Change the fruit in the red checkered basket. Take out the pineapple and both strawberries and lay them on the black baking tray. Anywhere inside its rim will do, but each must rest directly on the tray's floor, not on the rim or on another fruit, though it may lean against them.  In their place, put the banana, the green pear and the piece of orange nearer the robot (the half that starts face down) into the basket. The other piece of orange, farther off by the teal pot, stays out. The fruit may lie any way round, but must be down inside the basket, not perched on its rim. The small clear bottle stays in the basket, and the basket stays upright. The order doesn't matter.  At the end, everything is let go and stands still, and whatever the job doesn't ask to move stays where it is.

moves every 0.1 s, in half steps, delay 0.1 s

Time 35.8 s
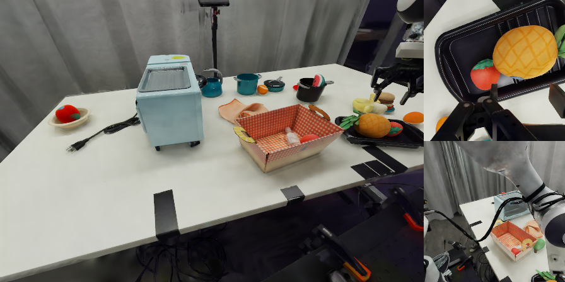C539 R638568378504600497415505553062e608436286

R420438455493530489500
R420434457493530489500
R422432456493530489500
R425432458493528489500
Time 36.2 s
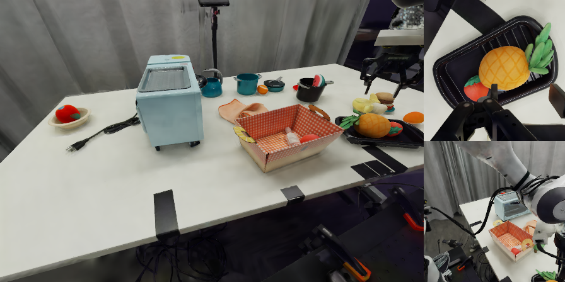C539 R626560376507600494423510564062e606433279

R429430459495528489500
R432430462495528487500
R432428464495530487500
R433428468494530485500
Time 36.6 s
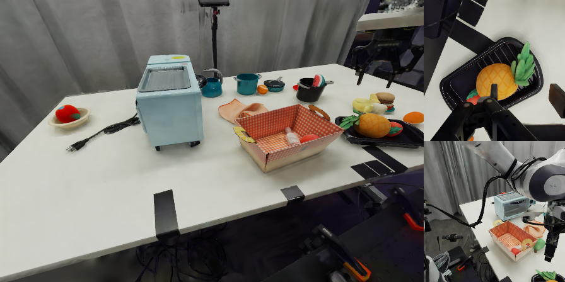C539 R614551373510599491433514573062e604431273

R434428470494530485500
R434432472494530485500
R432436473496530484500
R428450472496534482500
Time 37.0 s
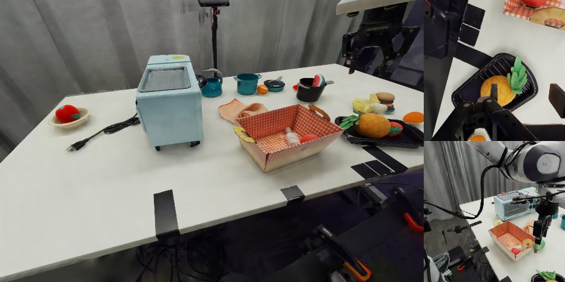C539 R602542371513598488444518581062e602430268

R423462471495536481500
R422486473495538479500
R424508474497540476500
R431534479497538476500
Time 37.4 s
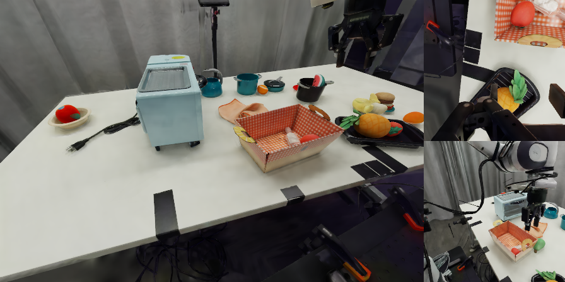C539 R589537368517597484459521589062e600430268

R441556483495536477500
R450570487495534479500
R457578490497532478500
R460580495499528480500
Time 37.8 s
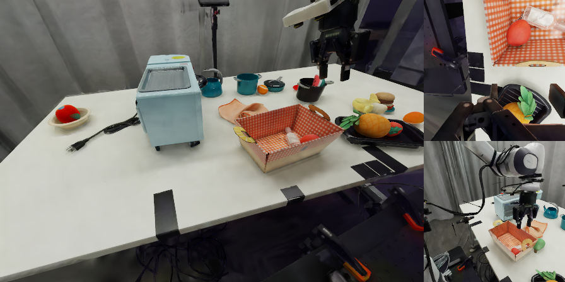C539 R578545364522595480477526594062e597431273

R463578498500526482500
R473558500501520485500
R478548503501516487500
R482540504503514487500
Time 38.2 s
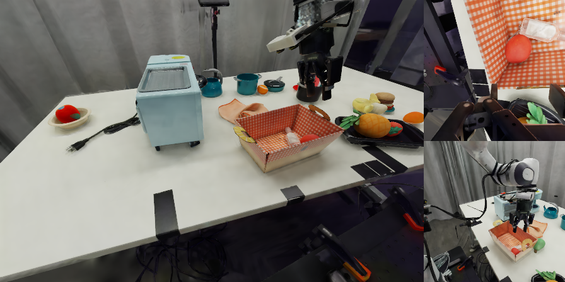C539 R572556363526593475489528595062e593434281

R482534504503514487500
R484532502504512489500
R486526503504510491500
R490522502504508491500
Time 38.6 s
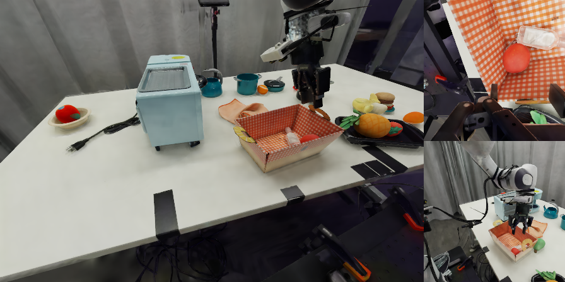C539 R570562363527593474496528596062e591436286

R492518502502508491500
R492516502502506491500
R492516502502506491500
R492518502504506491500
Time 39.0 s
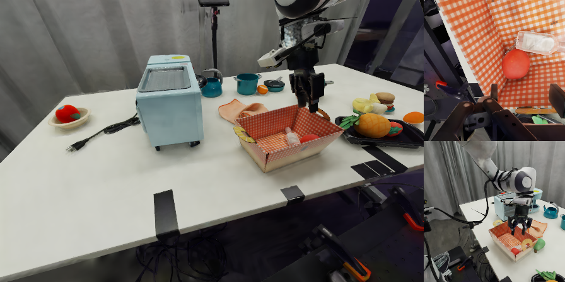C539 R568564362528592473499528596062e590437288

R495514503504506491500
R499510502503504493500
R501504504503502493500
R501500504503502493500
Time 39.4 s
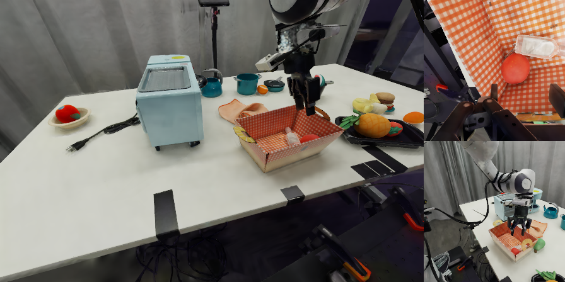C539 R567566362529592473501528596062e589438289

R503500503503502493500
R502500501503502493500
hold
hold
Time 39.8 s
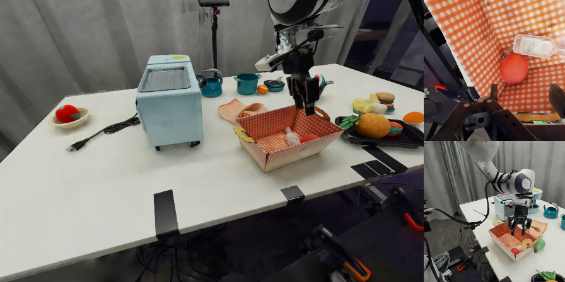C539 R567566363530592474502527596062e589438289

hold
R504498501
R504498501
R504498499
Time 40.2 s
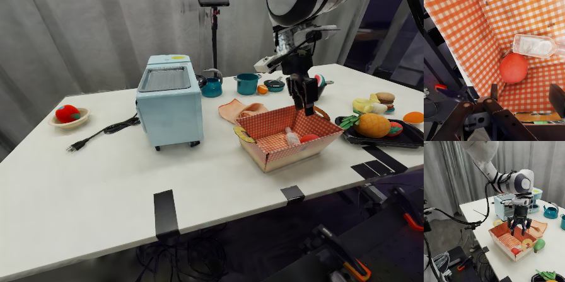C539 R567567363531592474502526596062e589438289

hold
hold
hold
hold
